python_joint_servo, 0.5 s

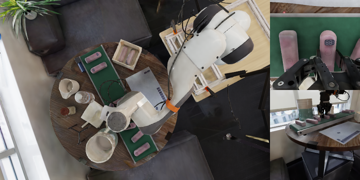R joints 7 11 6 -105 -2 116 12, 598 128 63, 0 0 -100, -3 100 0, 30. Camera 510 96 963, -3 -7 -100, -89 45 0
arm.servo_j([0.122, 0.186, 0.096, -1.832, -0.027, 2.026, 0.215])
arm.gripper.move(0.030)

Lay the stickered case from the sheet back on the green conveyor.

arm.servo_j([0.125, 0.186, 0.091, -1.832, -0.027, 2.026, 0.214])
arm.gripper.move(0.044)
